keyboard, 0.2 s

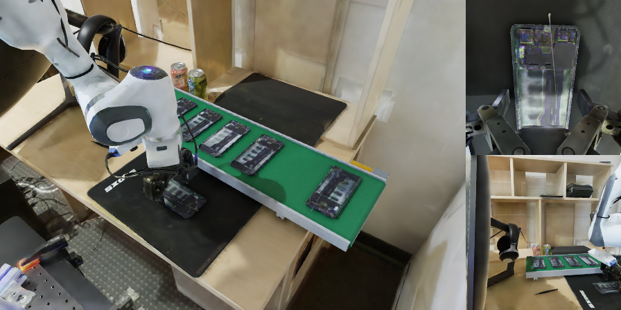R -161 631 555, 0 100 -1, -58 -1 -81, 88. Camera 646, -1 67 74, 100 1 0

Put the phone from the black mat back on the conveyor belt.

> x1
